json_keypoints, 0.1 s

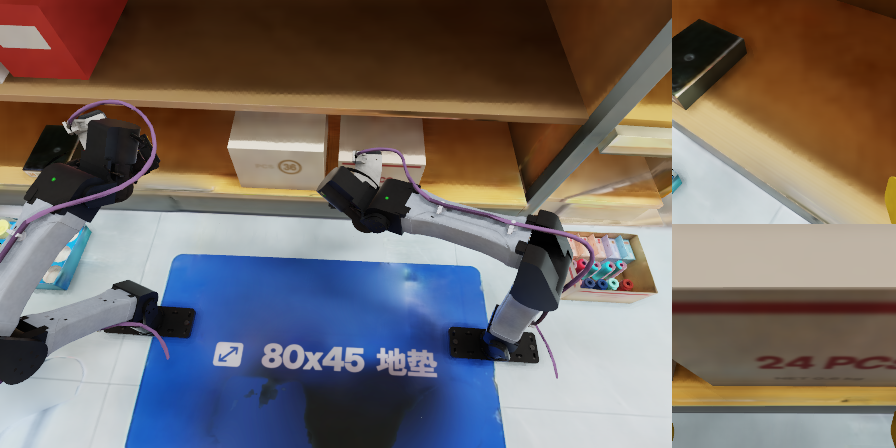R 284 -73 204, 77 2 -63, 3 -100 0, 92. L 258 431 299, 70 49 -51, 57 -82 -1, 92. Camera -195 -33 914, 47 2 -88, 7 -100 2
{"right": {"points": [191.0, -76.4, 279.7, 282.2, -17.7, 203.9, 285.7, -129.2, 204.0]}, "left": {"points": [173.7, 371.9, 360.1, 290.1, 384.6, 298.2, 226.3, 477.2, 299.2]}}

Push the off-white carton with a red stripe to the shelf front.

{"right": {"points": [153.5, -87.4, 324.4, 244.4, -31.6, 245.6, 245.4, -144.4, 247.6]}, "left": {"points": [173.6, 372.0, 360.1, 290.1, 384.3, 298.0, 226.2, 477.4, 299.2]}}
